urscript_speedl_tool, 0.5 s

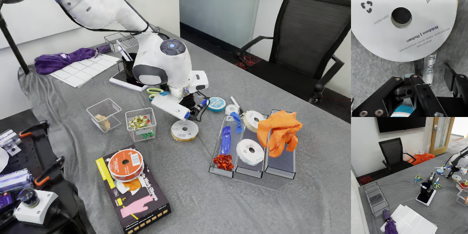R 28 617 690, 14 96 24, -78 -4 62, 36. Camera 631, -3 67 74, 100 4 0

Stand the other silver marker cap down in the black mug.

speedl(in_tool([0.001, -0.001, 0.001, 0.00, 0.00, 0.00]), a=5)
rq_move(150)
